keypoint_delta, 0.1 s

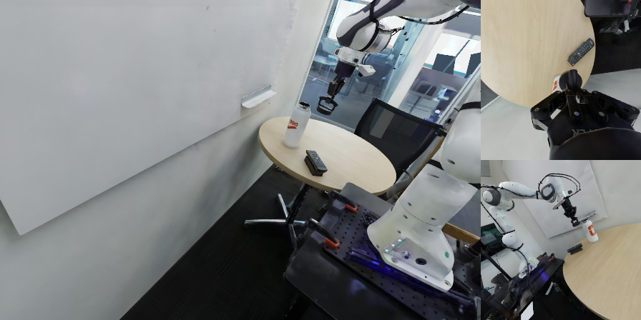R 459 284 1013, -5 100 2, -64 -2 -77, 17. Camera 581, 11 55 83, 98 -19 0

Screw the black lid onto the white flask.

R466473543497500486527501508
